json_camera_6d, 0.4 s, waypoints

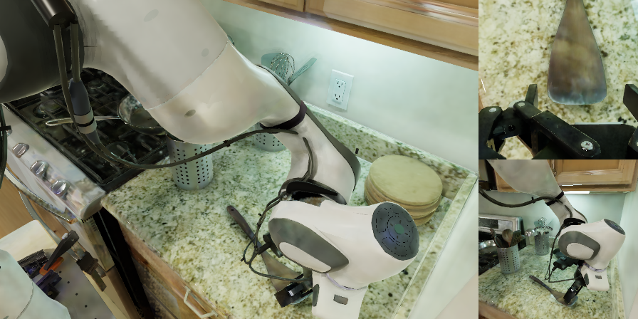R 125 257 686, -18 51 84, 85 -36 39, 88. Camera 706, 0 -75 -67
{"arm": {"position": [0.125, 0.257, 0.686], "rotation": [-0.497, -0.786, 0.366, 0.849, -0.355, 0.390], "gripper": 0.088}}

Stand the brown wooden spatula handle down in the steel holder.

{"arm": {"position": [0.115, 0.280, 0.733], "rotation": [-0.501, -0.784, 0.366, 0.847, -0.356, 0.396], "gripper": 0.088}}
